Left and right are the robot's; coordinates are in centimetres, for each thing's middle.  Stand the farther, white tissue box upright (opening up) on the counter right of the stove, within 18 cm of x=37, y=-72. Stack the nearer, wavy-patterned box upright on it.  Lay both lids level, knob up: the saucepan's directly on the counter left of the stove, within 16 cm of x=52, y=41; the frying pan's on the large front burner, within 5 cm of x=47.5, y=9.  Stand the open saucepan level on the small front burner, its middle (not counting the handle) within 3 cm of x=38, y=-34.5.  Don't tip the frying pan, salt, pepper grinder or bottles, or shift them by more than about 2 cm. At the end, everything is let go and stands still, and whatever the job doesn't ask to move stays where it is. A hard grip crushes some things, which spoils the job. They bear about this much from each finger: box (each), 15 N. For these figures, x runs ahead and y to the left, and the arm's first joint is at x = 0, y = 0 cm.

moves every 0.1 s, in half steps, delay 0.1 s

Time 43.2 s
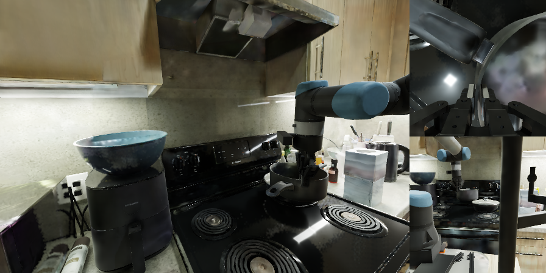C508 R580562367502600507525493596006

R645506481500510500494
R645506481498510499494
R644506483498512501494
R632518484498510501494
R621532485499508502494
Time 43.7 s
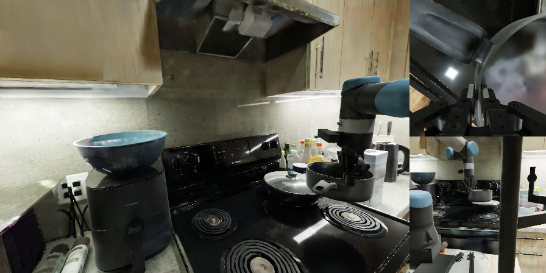C508 R613562364503600507533493594006

R582570488
R554598493
R518612495
R507604496
R497576497
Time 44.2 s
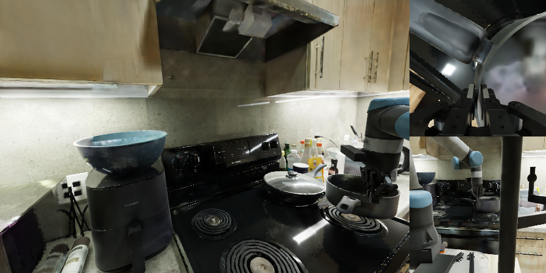C508 R628579362503600507536492593006

R497554495
R497534495
R497534495
R497524497
R497516497
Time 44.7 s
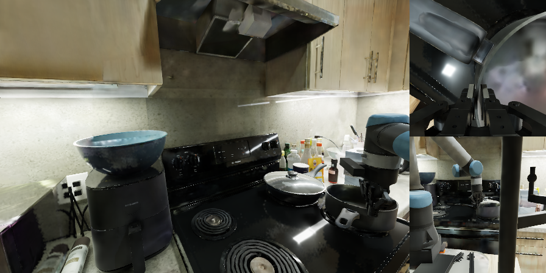C508 R628588362503600507536492593006

R497508497
R497506497
R497506495
R497506495
R499504498
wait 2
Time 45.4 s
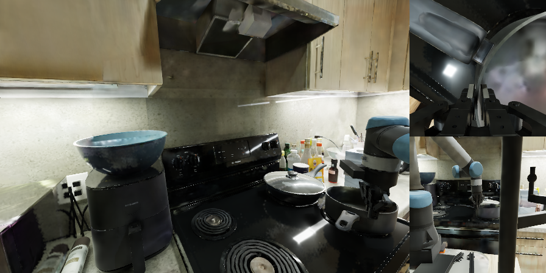C508 R628589362503600507536493593006

R500500500500500500536
R500500500500500500536
R500500500500500500536
R500500500500500500524
R500500500500500500511
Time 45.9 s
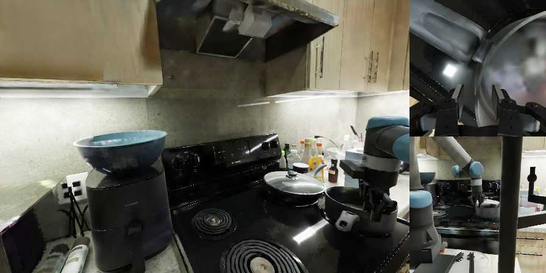C508 R628589362503600507536493593036

hold
hold
R499476498
R499450496
R499404498
R498376499498500499500
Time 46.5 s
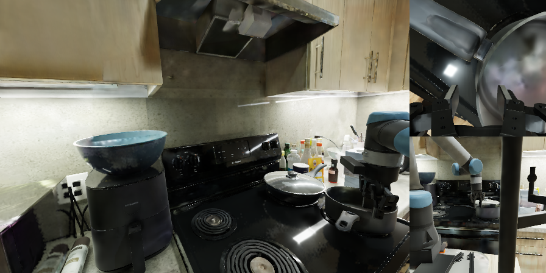C508 R628584361502600506536493593042

R491372524
R485388546498500501500
R470434589498500501528
R461464616498500501528
R452492638496500501527
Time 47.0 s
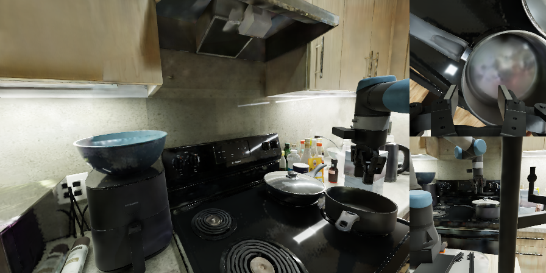C508 R624561372502600505536495593049

R454496641496500501514
R454500641
R451500642498500501500
R451500642
R451502642496500501500
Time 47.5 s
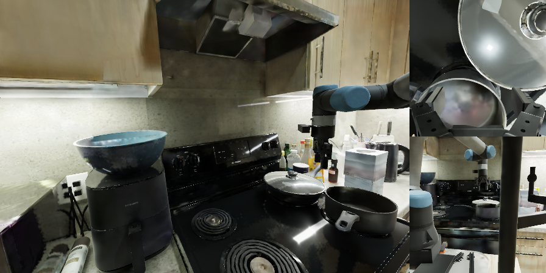C508 R613560404501600502536498593070

R454516632
R455530627496500501500
R469554585
R483564551
R494546513
